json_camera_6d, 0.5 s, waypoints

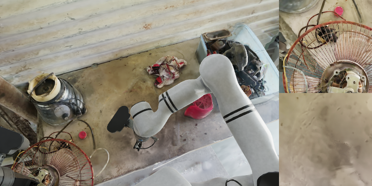R 9 202 848, 0 43 90, 50 -78 38, 13. L -310 257 604, 1 42 91, 94 29 -14, 8. Camera 864, 0 -43 -90
{"right": {"position": [0.009, 0.202, 0.848], "rotation": [-0.863, -0.456, 0.216, 0.505, -0.777, 0.376], "gripper": 0.013}, "left": {"position": [-0.310, 0.257, 0.604], "rotation": [0.327, -0.861, 0.390, 0.945, 0.294, -0.143], "gripper": 0.008}}

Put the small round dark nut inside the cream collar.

{"right": {"position": [-0.023, 0.160, 0.794], "rotation": [-0.862, -0.492, 0.125, 0.500, -0.781, 0.374], "gripper": 0.000}, "left": {"position": [-0.310, 0.257, 0.604], "rotation": [0.327, -0.860, 0.391, 0.945, 0.295, -0.143], "gripper": 0.000}}
